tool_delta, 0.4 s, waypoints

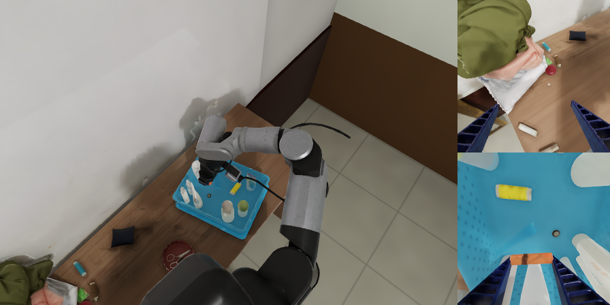R -79 991 463, 1 100 0, -49 1 -87, 59. L -485 859 -167, -26 59 77, 94 0 33, 103. Camera 1063, -1 87 50, 100 2 0

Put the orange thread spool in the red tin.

R520542344500499465494
